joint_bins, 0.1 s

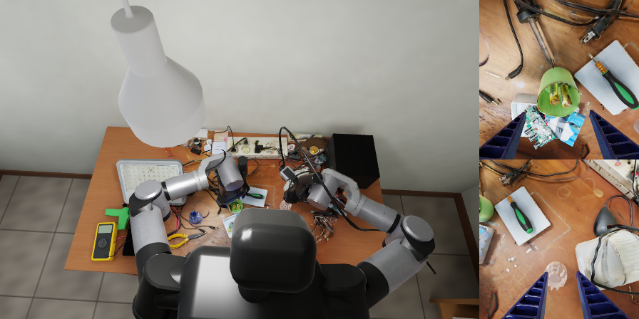R joints -51 -65 52 -118 -63 64 -72, 389 -146 136, 31 32 -89, 71 -70 0, 35. L joints -65 38 -60 -93 70 87 -10, 347 71 88, -3 -4 -100, 58 -82 1, 76. Camera -20 29 1246, 44 3 -90, 6 -100 0

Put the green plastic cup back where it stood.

128 128 128 128 128 128 128 89 126 127 121 118 116 130 124 187
